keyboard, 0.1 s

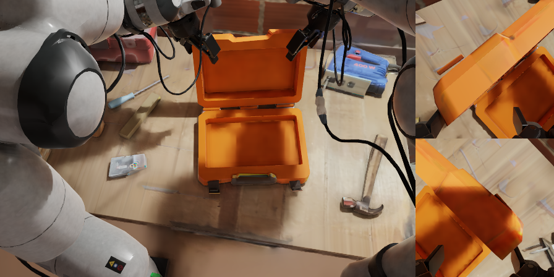R 198 677 684, -29 95 7, 73 18 66, 89. L -64 677 687, 28 96 5, 74 -18 -65, 90. Camera 915, -7 85 53, 100 8 0

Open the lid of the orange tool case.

R> f5 w8 L> f5 w8 x1
